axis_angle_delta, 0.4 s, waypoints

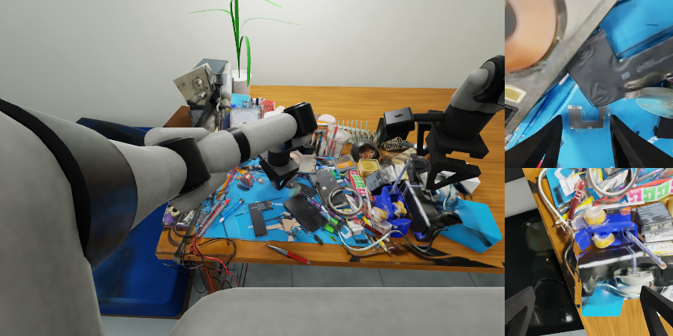R 391 -268 220, 0 0 -100, 97 -26 0, 89. L 528 -4 18, -1 0 -100, -86 -52 1, 40. Base. Camera 65 62 561, 69 0 -72, 0 -100 0

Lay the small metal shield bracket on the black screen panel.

right position: 0.0 0.0 0.0
left position: 0.2 0.0 -0.3; rotation: -0.48 -0.13 0.87 0.7; gripper: 4.2
base: 0.0 0.0 0.0
